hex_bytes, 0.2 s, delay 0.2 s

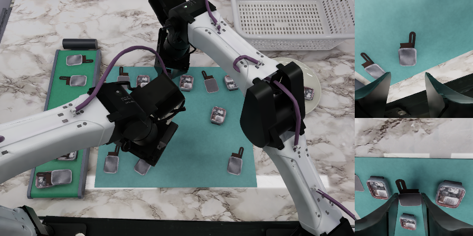R -22 662 427, -20 95 24, 97 22 -5, 34. L -69 631 188, 13 98 16, 86 -3 -51, 52. Camera 704, 1 92 40, 100 -1 0

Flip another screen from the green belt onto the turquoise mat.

7F480E836809802804BC17EB80084B7F58077F469D
